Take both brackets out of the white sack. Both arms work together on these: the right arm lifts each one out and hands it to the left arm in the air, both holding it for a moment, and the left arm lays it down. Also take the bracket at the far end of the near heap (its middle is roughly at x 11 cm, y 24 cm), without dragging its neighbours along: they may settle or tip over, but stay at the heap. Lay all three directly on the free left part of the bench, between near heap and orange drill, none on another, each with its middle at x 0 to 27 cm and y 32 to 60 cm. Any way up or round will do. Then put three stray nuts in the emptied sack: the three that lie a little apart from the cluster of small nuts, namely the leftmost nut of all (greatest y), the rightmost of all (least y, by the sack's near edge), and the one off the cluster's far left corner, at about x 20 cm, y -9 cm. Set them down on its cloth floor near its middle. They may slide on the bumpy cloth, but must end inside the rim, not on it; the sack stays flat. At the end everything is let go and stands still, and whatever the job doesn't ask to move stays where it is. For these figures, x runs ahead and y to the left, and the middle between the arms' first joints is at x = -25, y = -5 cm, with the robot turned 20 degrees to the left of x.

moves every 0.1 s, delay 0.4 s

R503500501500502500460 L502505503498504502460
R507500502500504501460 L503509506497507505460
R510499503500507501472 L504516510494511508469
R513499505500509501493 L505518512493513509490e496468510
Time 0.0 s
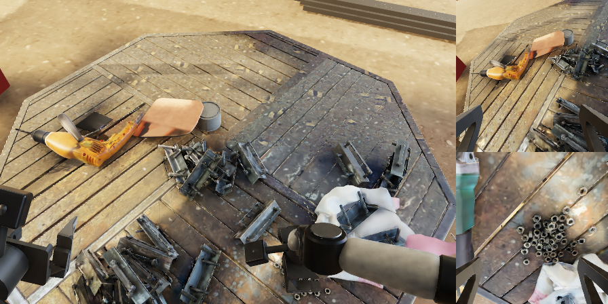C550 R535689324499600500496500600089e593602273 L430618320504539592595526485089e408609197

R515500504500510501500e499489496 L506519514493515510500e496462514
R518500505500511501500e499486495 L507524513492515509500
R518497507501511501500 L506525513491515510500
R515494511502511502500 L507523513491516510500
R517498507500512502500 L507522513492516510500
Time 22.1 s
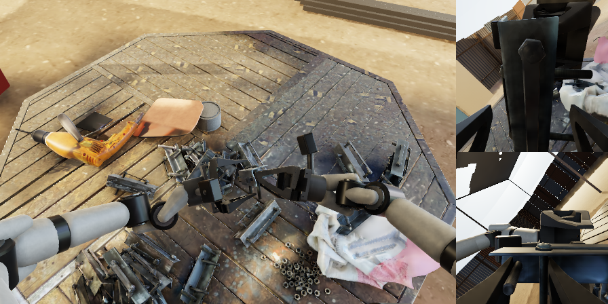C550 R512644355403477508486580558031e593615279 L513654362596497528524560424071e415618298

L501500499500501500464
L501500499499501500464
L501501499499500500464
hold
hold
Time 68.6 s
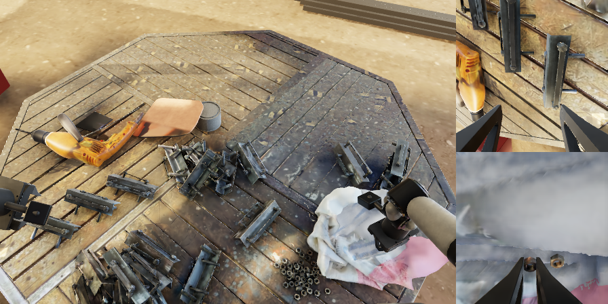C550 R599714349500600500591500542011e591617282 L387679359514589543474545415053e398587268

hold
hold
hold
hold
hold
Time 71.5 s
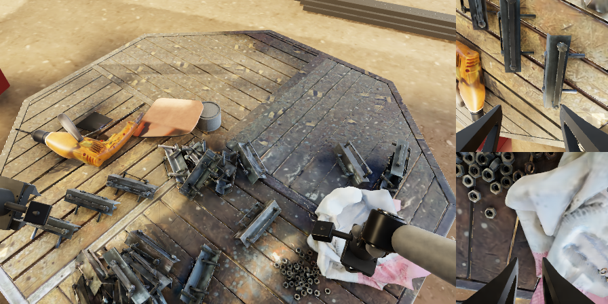C550 R571702331500600500542500591022e595599268 L387679359514589543474545415053e398587268

R492508493499494500500
R492508494499495500500
R494509496499496500500
R494511494499496501500
R496510495499496501500
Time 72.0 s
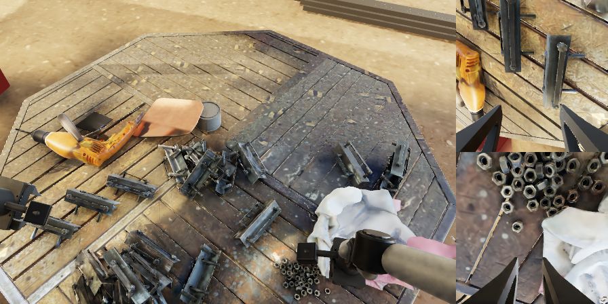C550 R564706326500600501520499598022e595600267 L387679359514589543474545415053e398587268

R499508495
R498506496499498500500
R497506496500498500500
R498507497500498500500
R498507496499498500500
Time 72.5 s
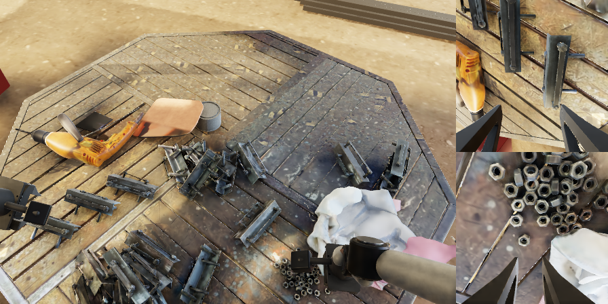C550 R561710324500600501513499599022e595602268 L387679359514589543474545415053e398587268

R499504497
R499502498
R500501498
R500501498
R500501498
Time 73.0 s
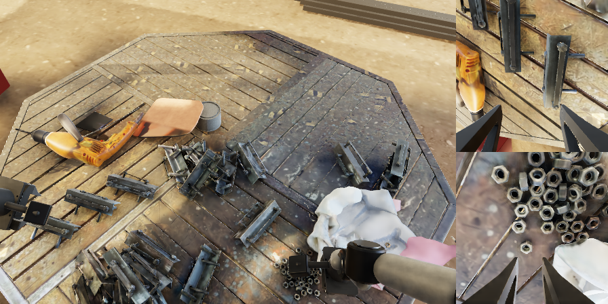C550 R560712324500600501510499600022e595603269 L387679359514589543474545415053e398587268

R500501498
R500501498
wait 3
R500505499500500500506
R500509499500499500506
R499507499
R499505500
R499505502
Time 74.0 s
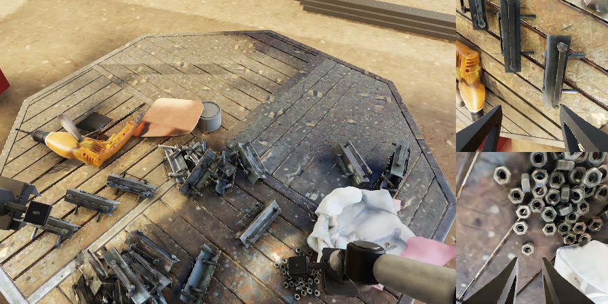C550 R560712323500600500510500600023e595604269 L387679359514589543474545415053e398587268

R500506501
R499506501
R500505502
R499505502
R500504502
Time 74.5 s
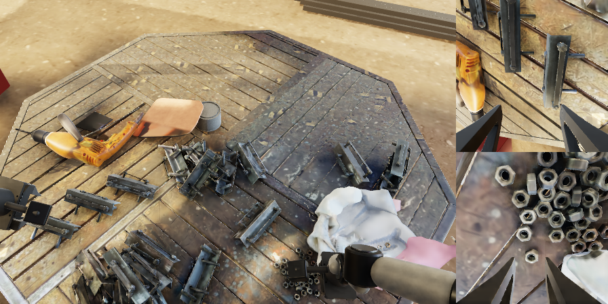C550 R560716322500600499509501600028e595606270 L387679359514589543474545415053e398587268

R500502502
R500500503
R500499503
R500499503
R500499503
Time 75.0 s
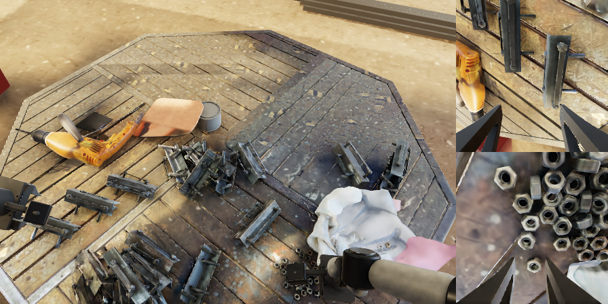C550 R560718322500600499509501600028e595607271 L387679359514589543474545415053e398587268

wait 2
R500499501501500500473
R500499501501500500473
R500500500500500500486
R501500500500500500490
R500500500500500500490
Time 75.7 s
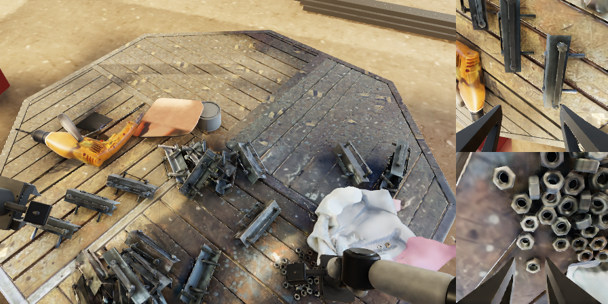C550 R560718322500600500509500600021e595607271 L387679359514589543474545415053e398587268

R500500500500500500490
R503488501500505500490
R506476503500509500490
R511466507500514499490
R517462512500517498490
R520468513500518499490
R521476512500519500490
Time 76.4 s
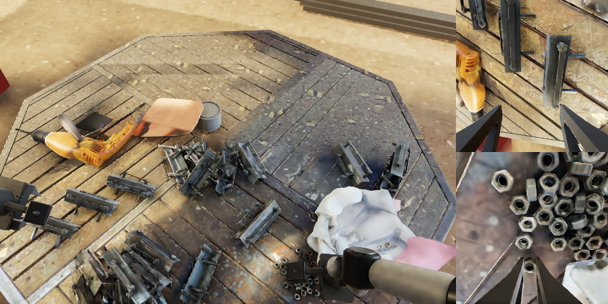C550 R560717322499600500511500599011e595606271 L387679359514589543474545415053e398587268

R524487512499519499490
R527493515499519498490
R526498516500520499490
R521500517500519500490
R522503513499519500490
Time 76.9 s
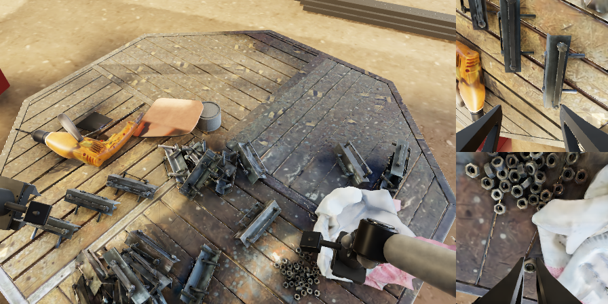C550 R566702328498600500539501592011e595600268 L387679359514589543474545415053e398587268

R523503514499519500490
R522503515499519500490
R522504514498518500490
R518513512498516501490
R515519510499514500490
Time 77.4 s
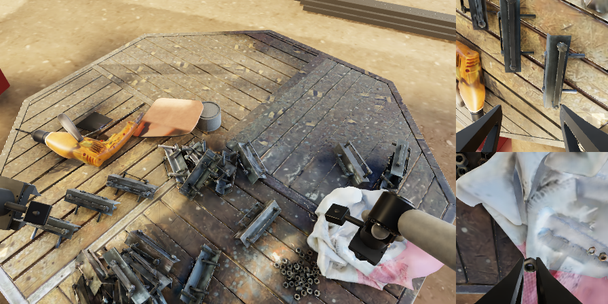C550 R580700338500600501567499574011e595602271 L387679359514589543474545415053e398587268

R510521505498512500490
R504519501498508501490
R502515502499505501490
R502513501499504501490
R501511501499503500490
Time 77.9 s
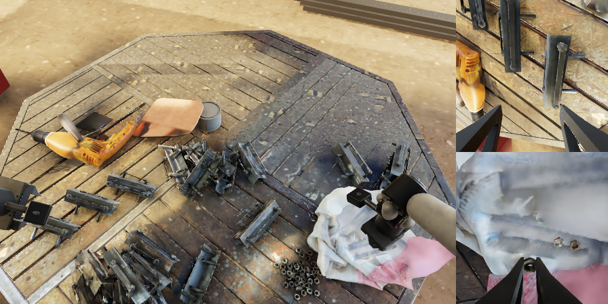C550 R590704346501600502585499552011e594609277 L387679359514589543474545415053e398587268

R500508500500502500490
R499507500500502500490
R500507500
R500507501500502501490
R500506501
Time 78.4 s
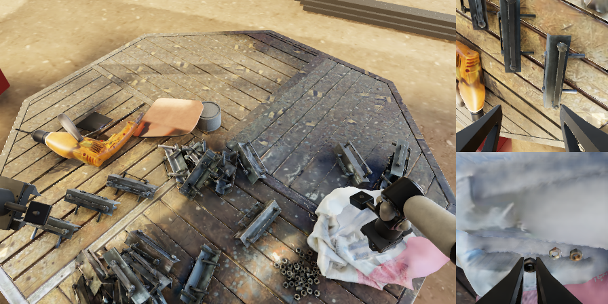C550 R592710347501600500589499546011e593614280 L387679359514589543474545415053e398587268

R500505501500502500490
R499503501
R498502500
R499501499
hold
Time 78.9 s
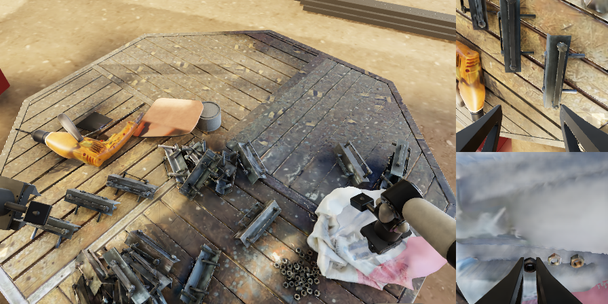C550 R593713347501600501590499543011e592616280 L387679359514589543474545415053e398587268

hold
hold
hold
hold
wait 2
R500500499499500500514
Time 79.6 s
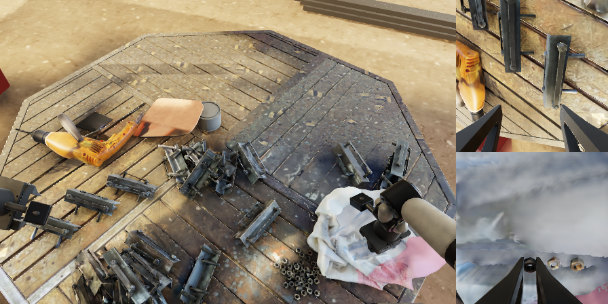C550 R593713348500600501590499543011e592617281 L387679359514589543474545415053e398587268

R500500500499500500513
R500500501500500500511
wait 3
R500488500
R500478500
R500465499
R500457497
R496455493
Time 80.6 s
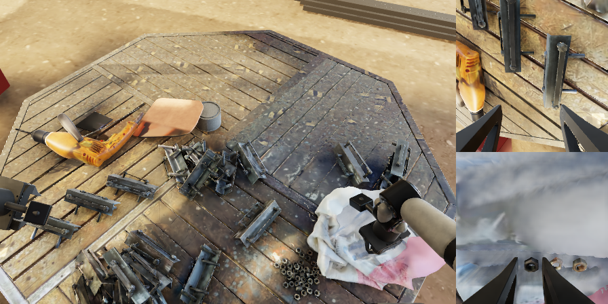C550 R593714347500600500591500542022e592616281 L387679359514589543474545415053e398587268

R494456490
R493461488
R494465488
R498481491
R502494496
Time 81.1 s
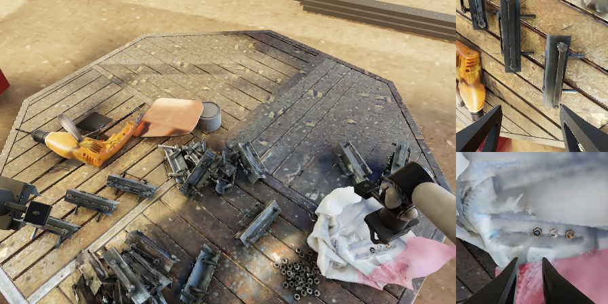C550 R590694345499600500590501543022e594606277 L387679359514589543474545415053e398587268

R502500498
R501501497
R501501497
R501501497
R501501498
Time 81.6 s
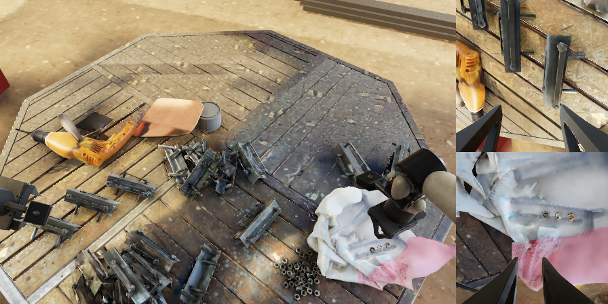C550 R588685343500600501590500543022e595599273 L387679359514589543474545415053e398587268

hold
hold
hold
hold
hold
hold
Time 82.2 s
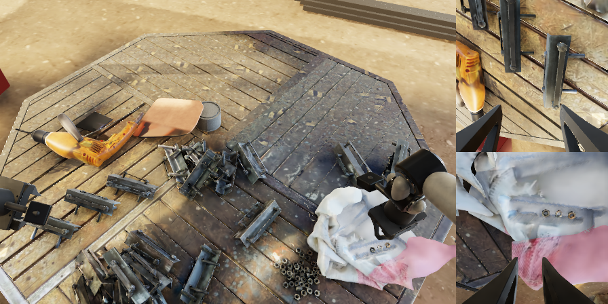C550 R588685343500600501590500543022e595599273 L387679359514589543474545415053e398587268

hold
hold
hold
hold
hold
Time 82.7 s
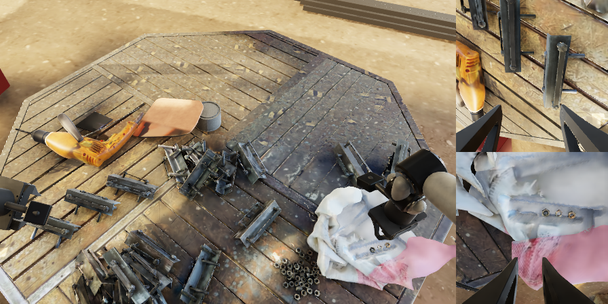C550 R588685343500600501590500543022e595599273 L387679359514589543474545415053e398587268

hold
hold
hold
